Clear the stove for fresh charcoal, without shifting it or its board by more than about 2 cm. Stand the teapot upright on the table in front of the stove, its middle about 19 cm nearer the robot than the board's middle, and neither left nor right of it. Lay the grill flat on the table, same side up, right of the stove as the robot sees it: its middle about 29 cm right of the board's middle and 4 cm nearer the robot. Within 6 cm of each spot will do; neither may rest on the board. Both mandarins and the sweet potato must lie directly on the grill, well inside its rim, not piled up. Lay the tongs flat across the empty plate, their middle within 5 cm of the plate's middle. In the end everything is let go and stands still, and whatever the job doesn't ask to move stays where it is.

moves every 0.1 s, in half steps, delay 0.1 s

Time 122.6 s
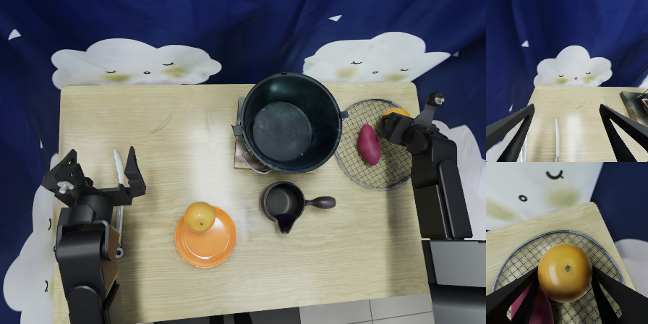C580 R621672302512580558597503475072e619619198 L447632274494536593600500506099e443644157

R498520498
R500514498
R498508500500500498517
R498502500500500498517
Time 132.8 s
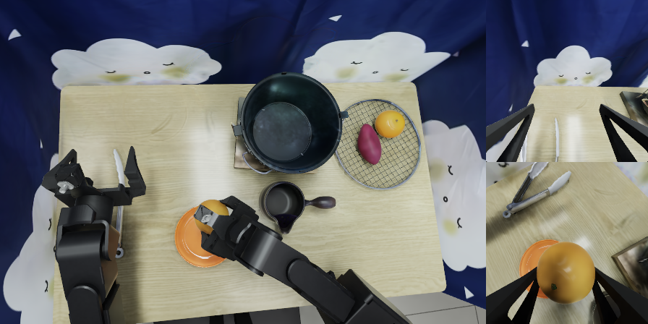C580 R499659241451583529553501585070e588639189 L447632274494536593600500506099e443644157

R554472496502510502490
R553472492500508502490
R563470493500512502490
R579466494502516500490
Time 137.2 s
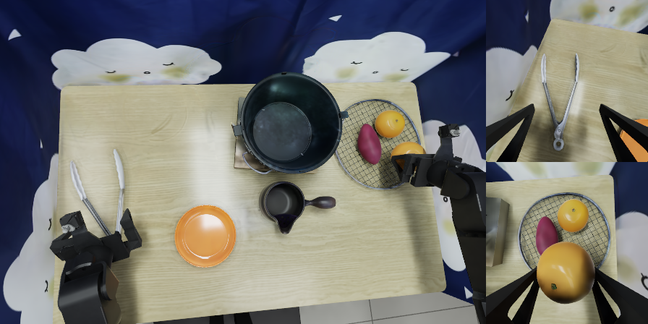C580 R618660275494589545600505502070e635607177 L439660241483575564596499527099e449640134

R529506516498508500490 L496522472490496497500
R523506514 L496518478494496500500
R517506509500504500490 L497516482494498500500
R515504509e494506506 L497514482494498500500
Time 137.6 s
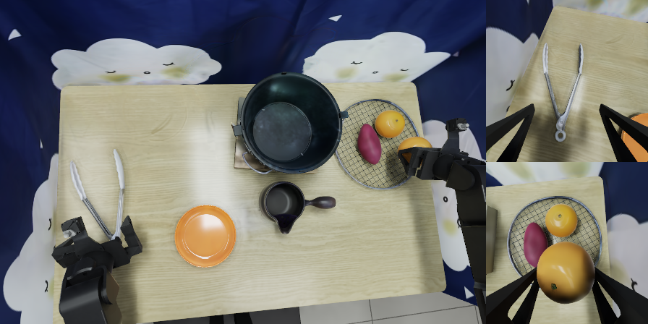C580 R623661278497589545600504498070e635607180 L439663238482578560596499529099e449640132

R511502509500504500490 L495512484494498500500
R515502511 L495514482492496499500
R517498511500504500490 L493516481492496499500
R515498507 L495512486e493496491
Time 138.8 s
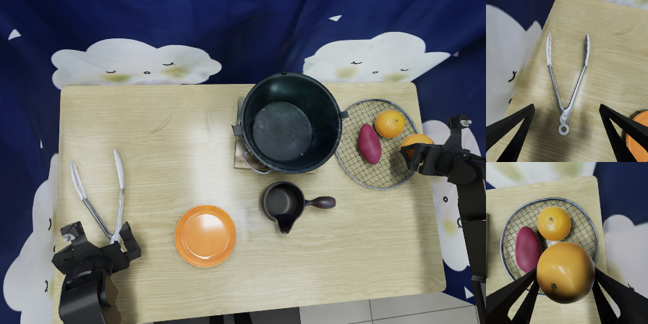C580 R626662280498589545600505495070e634608182 L438665234481581556595500532099e449639130

hold
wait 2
R494530504498498502490 L495522514500502500500
R488558505494498506490 L488544529500504500500
R486568501492500505490 L484548531498504500500
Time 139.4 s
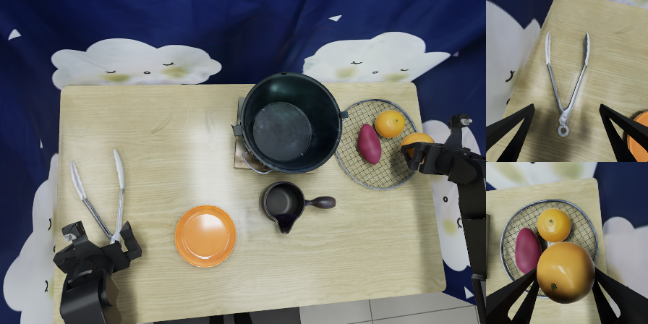C580 R626664281497589545600506496070e633608182 L437668234482581555595500531099e448639130

R486564495494500504490 L483538539
R494552496 L482532545504502502500
R498532496496500500518 L487534541
R496518496496500502518 L487532539
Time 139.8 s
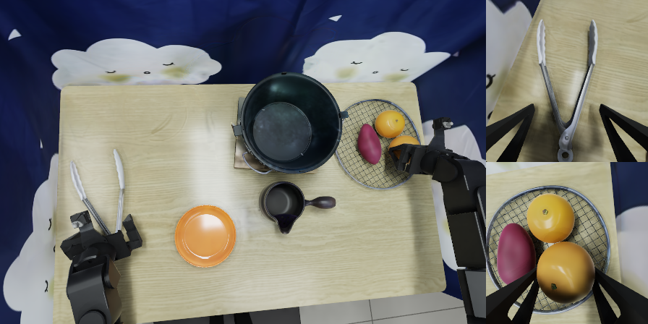C580 R625673282495590543600507496071e631611185 L435678239483582555596500529099e445640134

R494506498500498500516 L492514529502500500460
R494506498 L494500522502500500460
R494506496 L495490518504500500460
R494506496 L497490518504500500460
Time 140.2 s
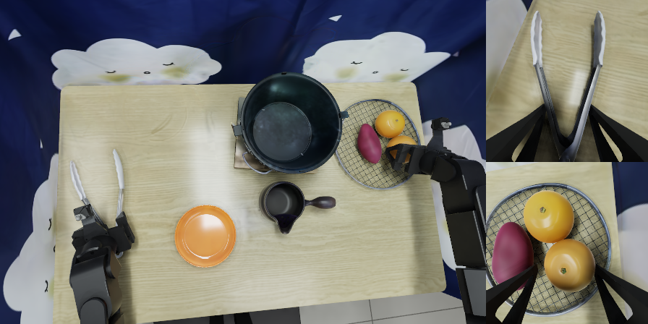C580 R625674282495590543600507496087e630611186 L434682241483582554596501529057e445641137

R494506496 L495490518504500500465
R494504498 L495488518504500500481
R496502500 L497488516504500500483
R496502500 L499490510504500500483
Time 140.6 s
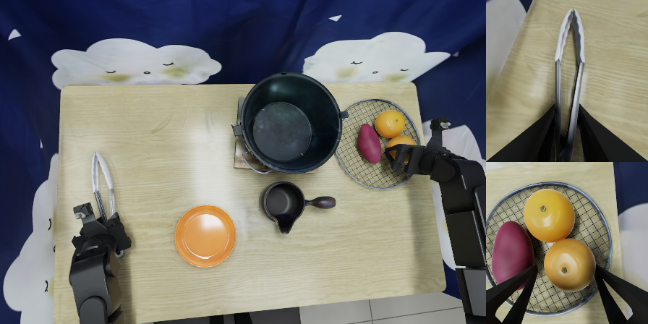C580 R625674282495591542600507496087e630611186 L434682242484582555596500528032e444641138

L500496504502500500483
R499472492
R501444484
R499418484
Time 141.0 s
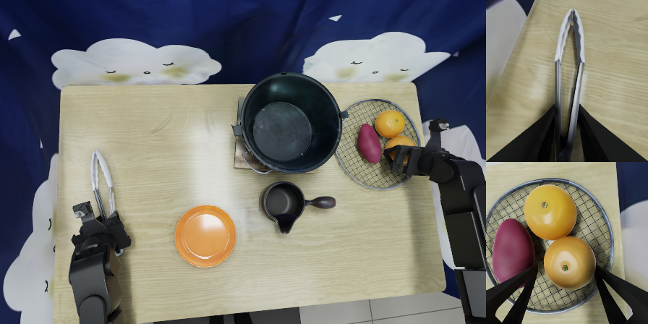C580 R623674280494591540600508496087e631611185 L434681243484582555596500528032e444641138

R510430497
R506432506510498499506
R502430504510500501506
R500414504514500499500
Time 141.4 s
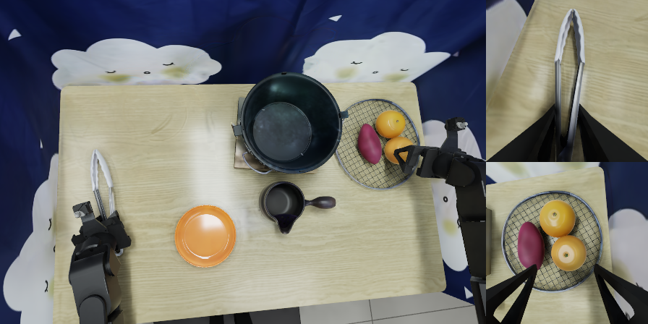C580 R624662278494590543600508496091e634608181 L434681243484582555596500528032e444641138

R504432506512500499500e507492485
R499436512514498499500e503498488
R501432518518502499500
R496424522522500500500
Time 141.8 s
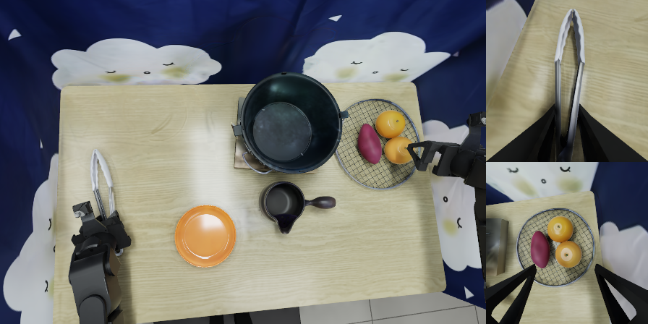C580 R625650280495587550600508496092e635606178 L434681243484582555596500528032e444641138

R497442516516500499500
R500470504506500498500 L500480500
R500488500 L500466500
R502490500 L500454506
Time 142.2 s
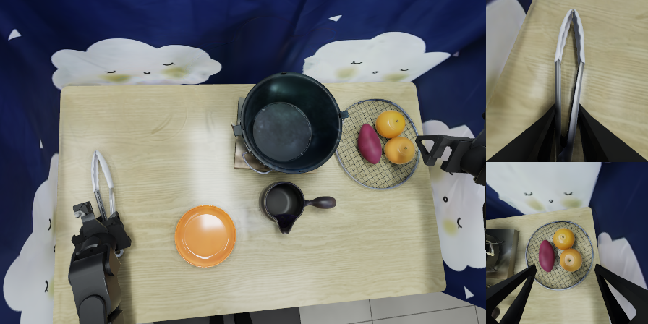C580 R624643283495582556600508496092e635606178 L435680242484583554596500528032e444641138

R502492500 L496456506
R502492500 L494464504
R502490500 L492470501
R502492500 L492474501
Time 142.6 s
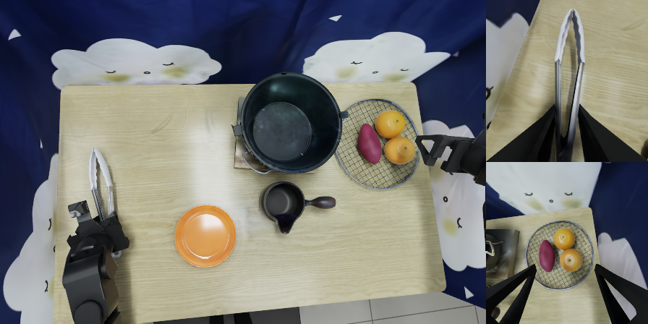C580 R623643283495582557600508496092e635606178 L436674243485582555596499527032e444641139

R504494500 L492474501
R504496500 L492474501
L490474503
L490480501
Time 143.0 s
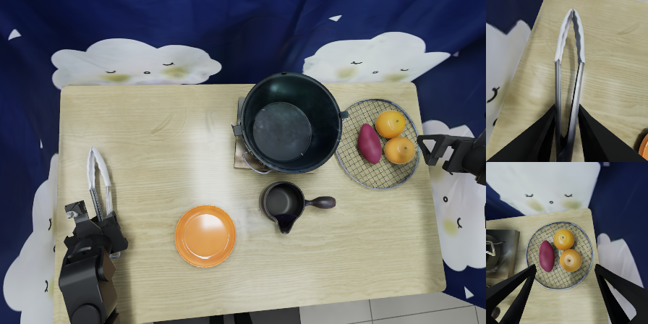C580 R624642283495582557600508497092e636606178 L436671243486582555596499527032e444641139

L490486501
L490492499
L490494499
L490494499
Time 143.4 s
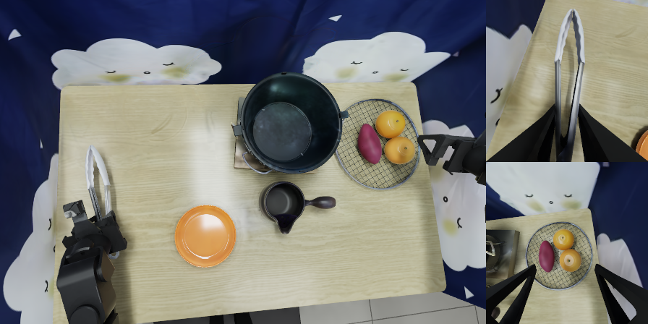C580 R624642283495582557600508497092e636606178 L436670243485582555596499527032e444641139

L492494499
L496496500
hold
hold
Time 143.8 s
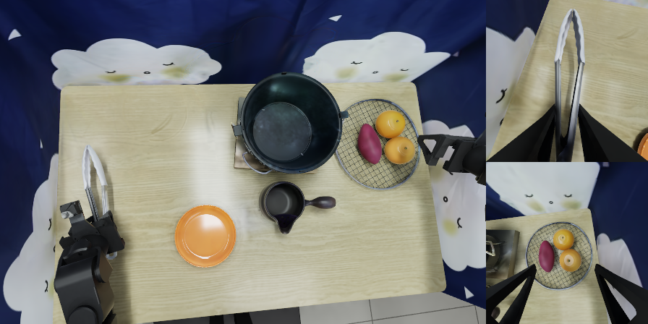C580 R624642283495582557600508497092e636606178 L435669243484582556596500528032e443641139

hold
L529500488500508500490
L558500478500516500490
L579502468500520498490
L588514457496522496490
L590514457494520496490
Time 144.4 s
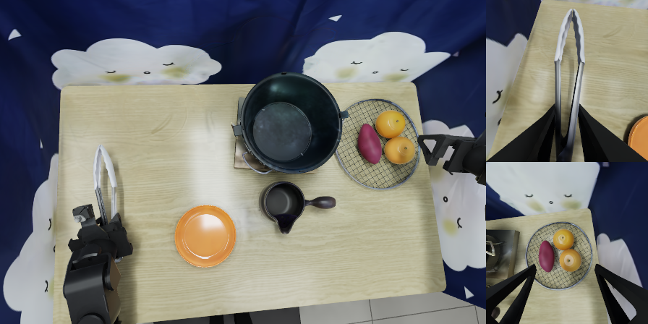C580 R624642283495582557600508497092e636606178 L441667241487580558598502519032e444640136

L593510463496520496490
L597508463499520492490
L593508459496520494490
L590508457494520494490
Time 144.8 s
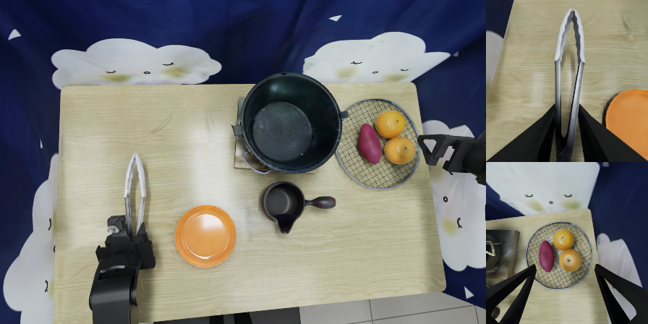C580 R624642283496582557600508497092e636606178 L455668236494580559600503505032e446639131

L595506461497520492490
L591506461498520494490
L593508459496520494490
L594508457494520494490
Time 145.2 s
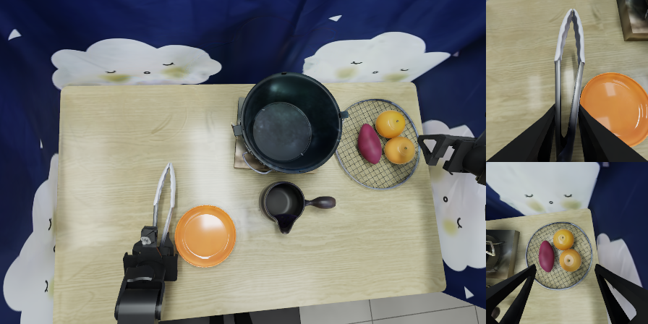C580 R624642283496582557600508497092e636606178 L469668231502581559600503491032e448638127

L595504459496522494490
L585504463496520494490e509494487
L579520464496516494490e509496487
L573538464496514496490
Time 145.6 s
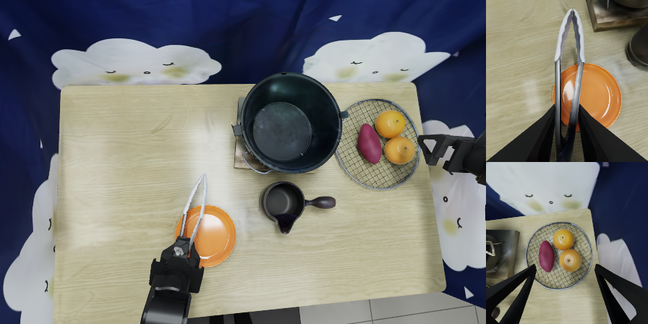C580 R624642283496582557600508497092e636606178 L483668227511580559598503478032e450637125

L551552466492508495490
L531560468488504495490
L520538479492500495540
L515520483494500498540
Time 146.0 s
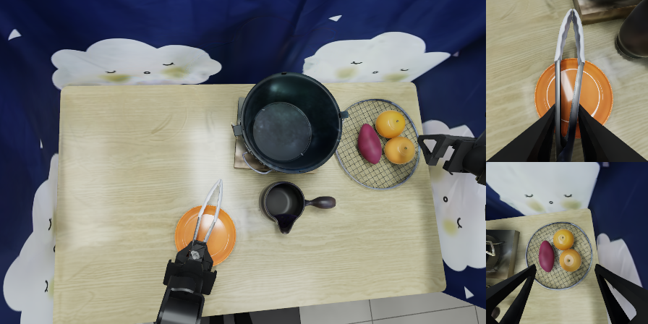C580 R624642283496582557600508497092e636606178 L489674224514580558596503473036e450637125

L515512485494500498540
L515510485494500496536
L517510485494500496523
L517510485494500496510
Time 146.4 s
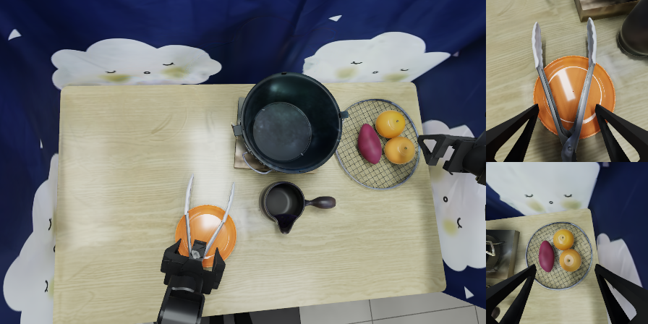C580 R624642283496582557600508497092e636606178 L489675224514580558596503473091e451637125

L515508487
L511508489
L507506490
L501468482
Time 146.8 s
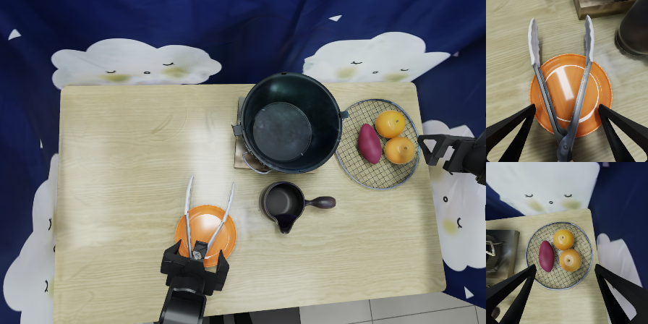C580 R624642283496582557600508497092e636606178 L490675223515581557596501474096e452637123

L496430474
L493402487514500497500
L492400505526500496500
L491418511533500495500e469486480
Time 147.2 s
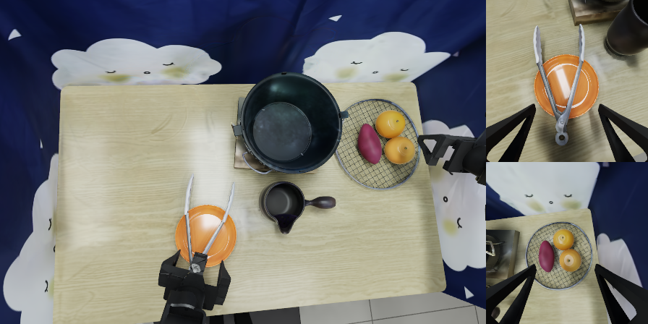C580 R624642283496582557600508497092e636606178 L491665219516580558597499474096e452635119

L491428511537500493500e464482479
L487432511537504495500
L487428515537502493500
L489452511522502496500
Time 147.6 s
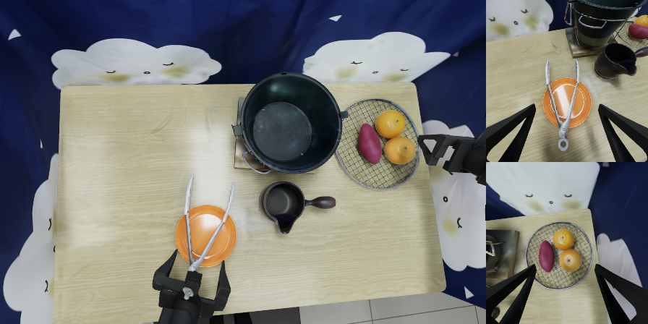C580 R624642283496582557600508497092e636606178 L491651222521562576597499474096e448632116

L492482499506502500500
L492496497
L492496497
L492496497
L492496497
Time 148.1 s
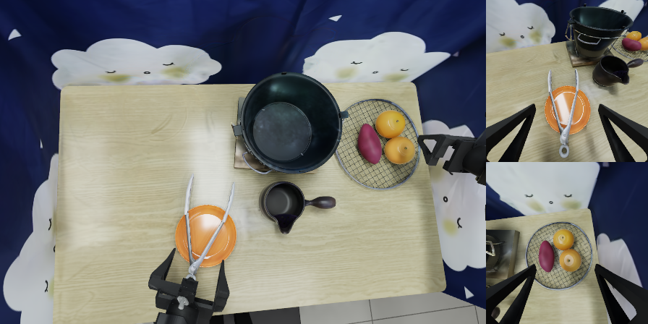C580 R624642283496582557600508497092e636606178 L490647223522557579597499474096e447631115

L496496500
hold
hold
hold
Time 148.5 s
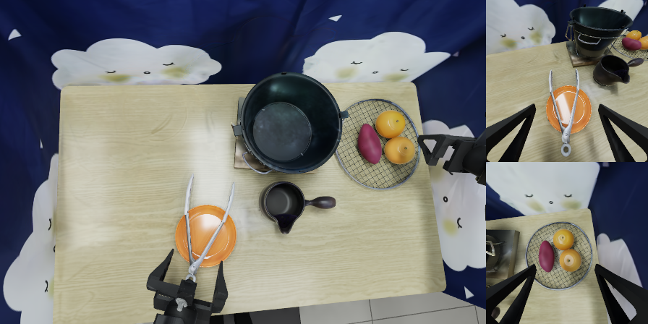C580 R624642283496582557600508497092e636606178 L490646223522557579596500473096e446631115

hold
hold
hold
hold
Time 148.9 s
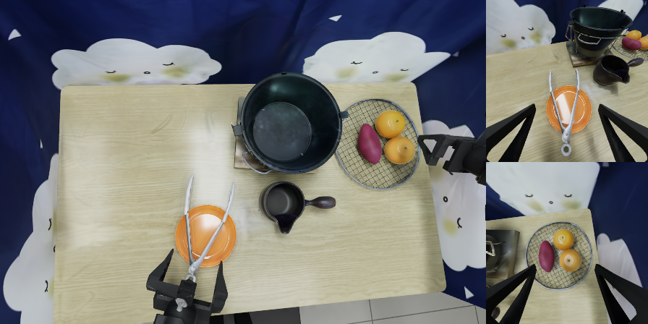C580 R624642283496582557600508497092e636606178 L490646223522557579596500473096e446631115

hold
hold
hold
hold
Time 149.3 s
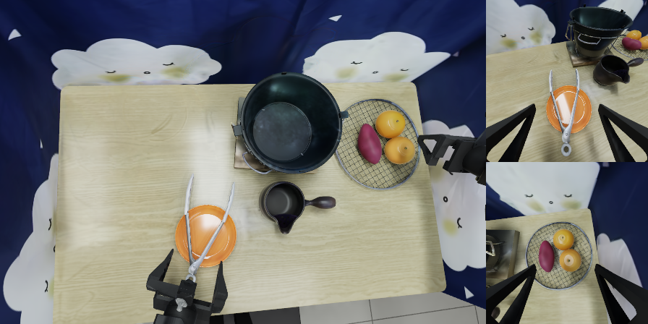C580 R624642283496582557600508497092e636606178 L490646223522557579596500473096e446631115

hold
hold
hold
hold
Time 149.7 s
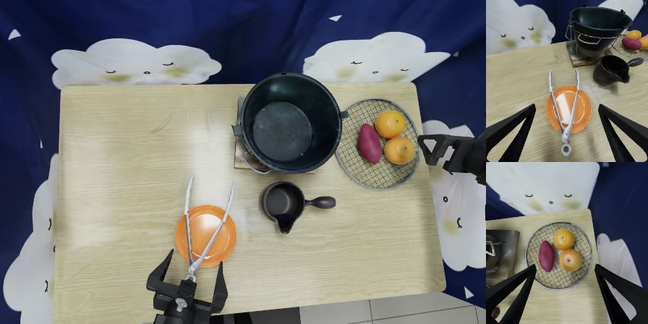C580 R624642283496582557600508497092e636606178 L490646223522557579596500473096e446631115

done
